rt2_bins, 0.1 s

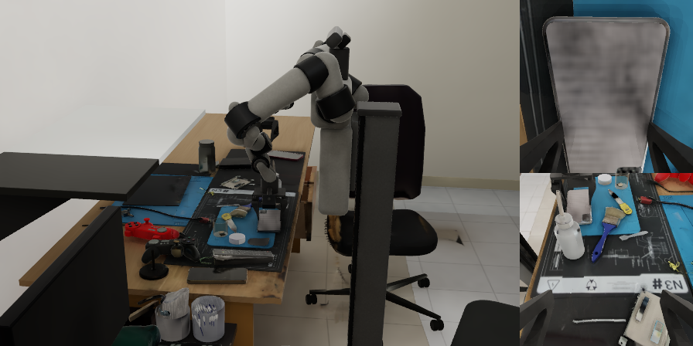R 275 -343 172, 0 87 -50, 100 0 0, 89. L 187 9 17, 0 0 -100, 99 10 0, 68. Camera -39 1790 824, 13 -93 -34, -99 -14 0

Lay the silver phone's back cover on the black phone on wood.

0 128 128 128 128 128 128 0 127 128 132 128 128 128 99
